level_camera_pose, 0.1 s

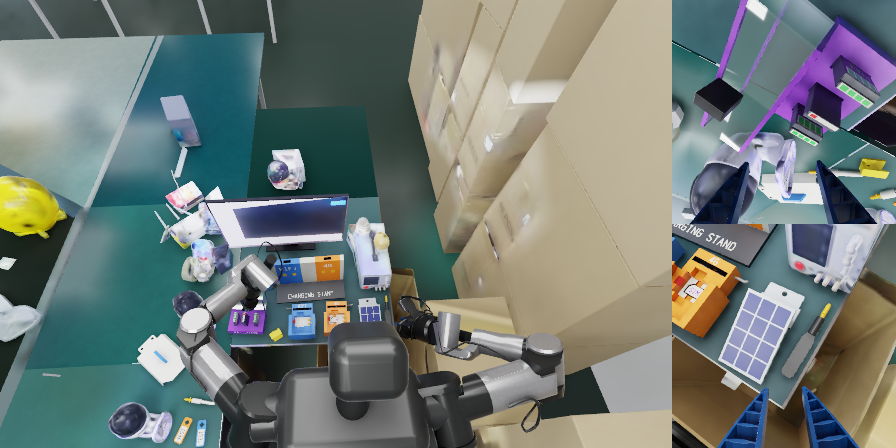R 233 1297 426, -35 83 42, 82 6 57, 26. L -365 1294 500, -39 92 2, 48 22 -85, 51. Camera 1450, 0 83 55, 100 0 0
R558824357465583542582506557026 L409823375461592502548522415051

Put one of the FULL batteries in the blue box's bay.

R569821364472582549587501549026 L409830371450587504522517404052
